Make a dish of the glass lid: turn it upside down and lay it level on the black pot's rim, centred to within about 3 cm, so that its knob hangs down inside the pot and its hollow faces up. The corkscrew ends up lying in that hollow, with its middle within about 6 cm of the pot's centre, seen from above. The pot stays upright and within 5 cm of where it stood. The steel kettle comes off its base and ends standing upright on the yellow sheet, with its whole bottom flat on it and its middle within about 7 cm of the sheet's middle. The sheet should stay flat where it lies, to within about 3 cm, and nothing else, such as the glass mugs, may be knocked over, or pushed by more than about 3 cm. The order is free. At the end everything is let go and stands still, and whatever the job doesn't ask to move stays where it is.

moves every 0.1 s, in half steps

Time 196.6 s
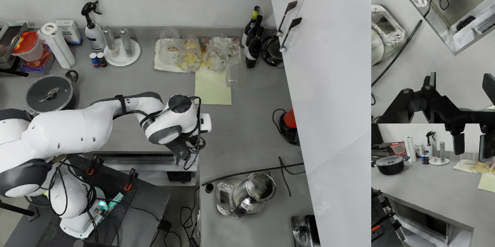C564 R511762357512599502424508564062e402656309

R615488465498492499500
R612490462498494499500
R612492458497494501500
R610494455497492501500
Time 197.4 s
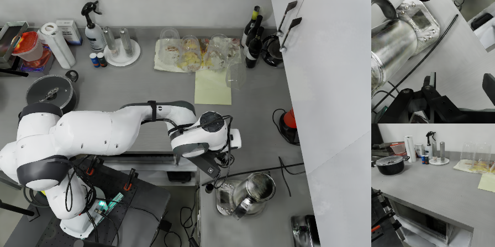C564 R536760341514599502423510564062e416658315

R597510438496492499500
R594512435499492497500
R589516431499492497500
R587518426499492497500
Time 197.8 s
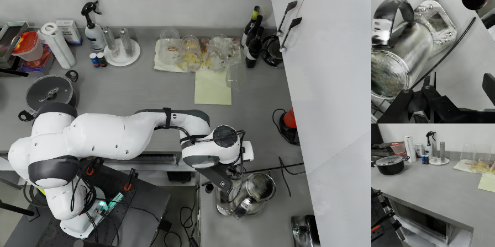C564 R544762332515599503423510563062e422660316

R585520425498492495500
R583522423498492495500
R583524423498492495500
R580524426498492493500
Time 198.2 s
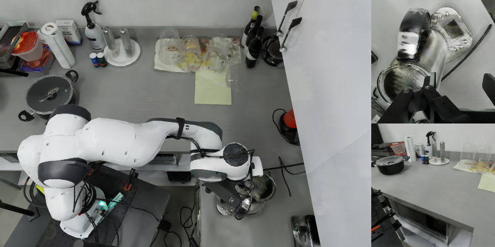C564 R552765318515599503423510563062e429663316

R571520446496492492500
R566518455496492492500
R564514463496492492500
R560512466498492493500
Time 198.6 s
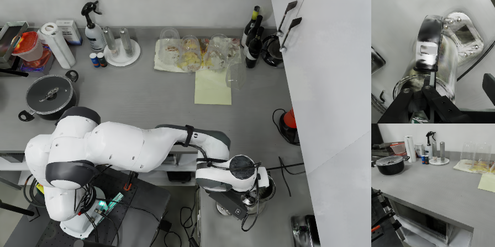C564 R556767311515599503422510562062e433665316

R558512465498492493500
R555512470496492492500
R551510475496492492500
R547510480496494492500
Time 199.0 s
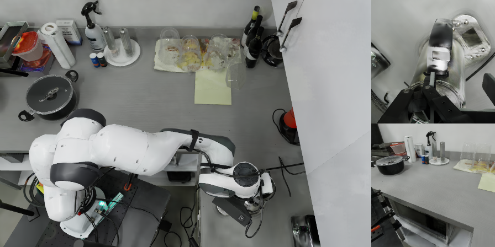C564 R558768306516599503422511562062e436666315

R547510480498494493500
R547508480498494493500
R547508480496492492500
R543508485496492494500
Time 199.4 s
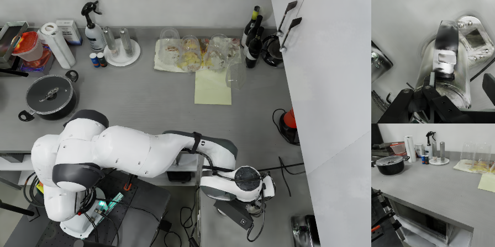C564 R560768304517599503422511562062e437667315

R541506491496494494500
R538506494498494495500
R535506495498494495500
R535504495498494495500
